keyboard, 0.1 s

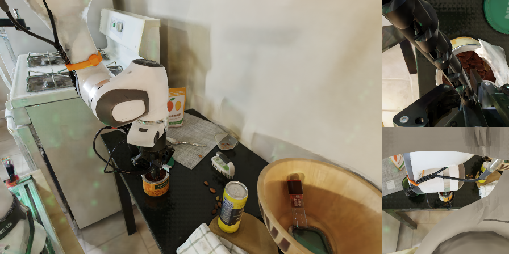R -91 472 456, -1 100 0, 83 1 55, 9. Camera 537, 2 54 84, 100 -5 0

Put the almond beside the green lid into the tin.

> z13
